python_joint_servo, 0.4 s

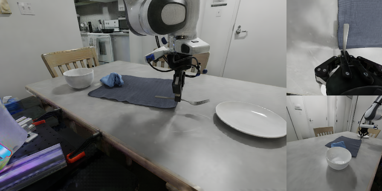R joints -29 25 1 -131 -2 158 47, 473 -251 53, 1 -2 -100, 97 26 1, 9. Camera 21 -431 299, 71 54 -45, 60 -80 -2
arm.servo_j([-0.499, 0.433, 0.011, -2.284, -0.038, 2.751, 0.829])
arm.gripper.move(0.009)

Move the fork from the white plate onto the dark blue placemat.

arm.servo_j([-0.500, 0.400, 0.015, -2.298, -0.034, 2.713, 0.827])
arm.gripper.move(0.000)
